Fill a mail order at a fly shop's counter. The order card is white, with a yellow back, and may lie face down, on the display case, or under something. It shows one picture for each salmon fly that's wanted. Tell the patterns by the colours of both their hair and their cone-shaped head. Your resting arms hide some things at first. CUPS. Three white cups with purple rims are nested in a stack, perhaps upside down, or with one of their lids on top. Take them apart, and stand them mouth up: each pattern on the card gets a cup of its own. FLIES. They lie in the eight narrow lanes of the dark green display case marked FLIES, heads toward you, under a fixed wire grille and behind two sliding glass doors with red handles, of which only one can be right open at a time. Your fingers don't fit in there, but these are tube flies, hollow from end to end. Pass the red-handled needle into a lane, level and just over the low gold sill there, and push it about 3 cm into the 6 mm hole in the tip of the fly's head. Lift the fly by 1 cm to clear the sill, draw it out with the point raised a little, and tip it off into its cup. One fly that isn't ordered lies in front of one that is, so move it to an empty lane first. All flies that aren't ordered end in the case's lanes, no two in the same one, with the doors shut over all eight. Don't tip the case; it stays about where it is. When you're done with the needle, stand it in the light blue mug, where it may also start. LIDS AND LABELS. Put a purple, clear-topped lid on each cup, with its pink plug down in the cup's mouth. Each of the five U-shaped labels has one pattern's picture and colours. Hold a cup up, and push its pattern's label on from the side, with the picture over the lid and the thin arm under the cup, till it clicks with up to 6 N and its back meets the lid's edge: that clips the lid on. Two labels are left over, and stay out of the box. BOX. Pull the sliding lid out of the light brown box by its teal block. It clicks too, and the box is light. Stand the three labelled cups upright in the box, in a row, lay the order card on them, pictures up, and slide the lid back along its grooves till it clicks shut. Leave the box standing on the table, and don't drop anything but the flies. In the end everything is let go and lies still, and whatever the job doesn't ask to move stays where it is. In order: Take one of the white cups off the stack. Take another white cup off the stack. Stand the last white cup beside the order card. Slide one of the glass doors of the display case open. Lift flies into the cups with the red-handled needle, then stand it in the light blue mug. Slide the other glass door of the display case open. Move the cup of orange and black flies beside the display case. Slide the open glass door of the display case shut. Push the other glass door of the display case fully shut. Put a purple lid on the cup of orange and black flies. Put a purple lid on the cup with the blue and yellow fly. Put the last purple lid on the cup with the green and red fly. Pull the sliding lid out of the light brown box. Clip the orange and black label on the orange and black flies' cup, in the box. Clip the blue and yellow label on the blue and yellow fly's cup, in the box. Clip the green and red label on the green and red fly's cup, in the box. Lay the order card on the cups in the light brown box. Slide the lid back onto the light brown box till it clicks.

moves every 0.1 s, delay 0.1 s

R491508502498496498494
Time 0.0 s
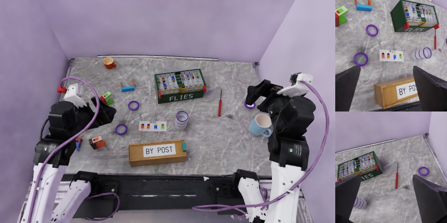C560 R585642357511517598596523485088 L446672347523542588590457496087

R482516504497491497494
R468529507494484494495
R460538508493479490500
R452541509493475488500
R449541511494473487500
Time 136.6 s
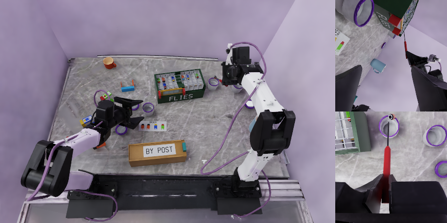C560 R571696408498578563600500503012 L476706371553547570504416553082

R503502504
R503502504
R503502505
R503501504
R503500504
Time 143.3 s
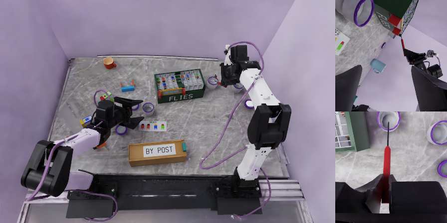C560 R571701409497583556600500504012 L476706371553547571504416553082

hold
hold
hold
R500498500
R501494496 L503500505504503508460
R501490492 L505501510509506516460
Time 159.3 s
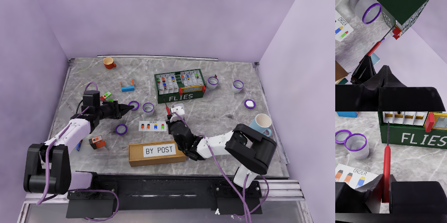C560 R507715370477526594597499524012 L465702373557558558497430572000

R496496503
R496496504501500502490
R496496504
R495496505
R494494506502501502490
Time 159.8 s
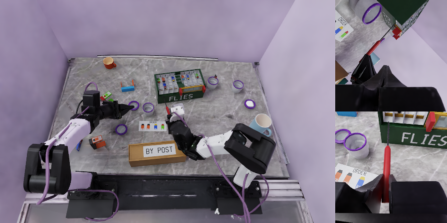C560 R507716370477527594597499524012 L465702373557558558497430572000

R494494507
R494494507
R495494508502502502490
R495492510502502503490
R494491511502502503490
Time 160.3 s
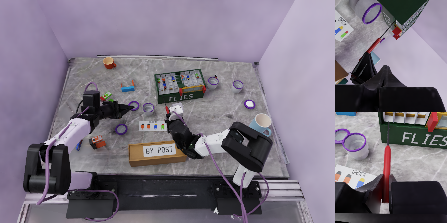C560 R506717372478527594597499523012 L465702373557558558497430572000

R495492511502502503490
R495494511502502502490
R494495510502502502490
R494495510502502502490
R494494511502502502490
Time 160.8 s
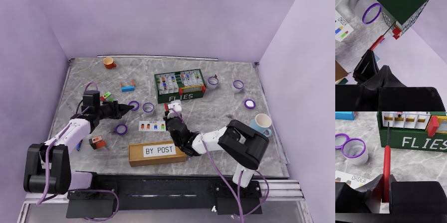C560 R505717375479527594598499522012 L465702373557558558497430572000

R495493512502502502490
R495494512502502502490
R495495511502502502490
R495496511502502502490
R495495511502502502490
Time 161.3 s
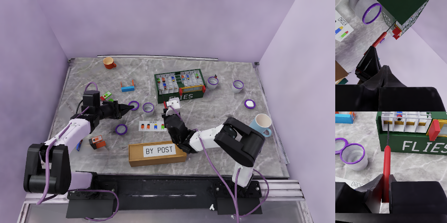C560 R504718378481527595598499520012 L465702373557558558497430572000

R494494512502502502490
R500500500500500500490
R500500500
hold
hold
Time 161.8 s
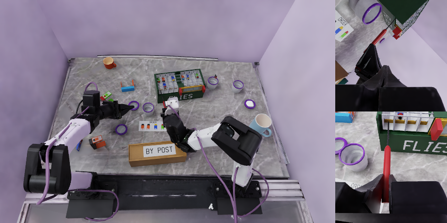C560 R503719379481527594598499520012 L465702373557558558497430572000

R501499499
R501499499
R501499498
R501498498
R501498497
R501498497
R501497497
R500496496
R500494497502500502490
R499492498502500503490
R500490499503500503490
R499488500503501504490
R498488500503501504490
R498488501503501504490
R499488501503501503490
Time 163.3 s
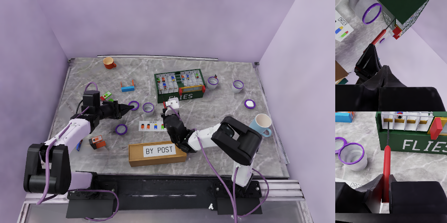C560 R503719379481527595598499520012 L465702373557558558497430572000

R499489502503501503490
R499489502503501503490
R499489503503501503490
R499490503503501503490
R499490503503501503490
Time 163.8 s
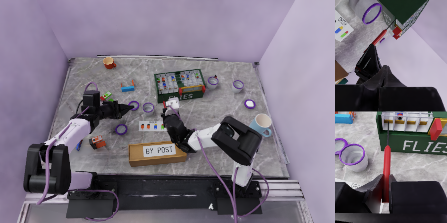C560 R503718379481526595598500520012 L465702373557558558497430572000

R499490504502501503490
R499491504502502502490
R499491505502502502490
R499492506502502502490
R498492506502502502490
R498492507502502502490
R498492508502502502490
R498492509502502502490
R497492510502502502490
R497493511502503503490
R500500500500500500490
hold
R500500499
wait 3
R500500498
R500500498
R500500497
R500499497
R501499497
R501499497
R502499497500500500490
R501499497
R501498497
R500497497
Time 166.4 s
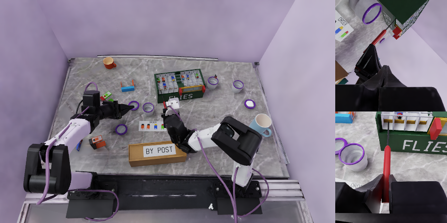C560 R503719379481526595598500520012 L465702373557558558497430572000

R500497497
R501496496
R501496496
R500496496
R499497496
R500498495500499500490
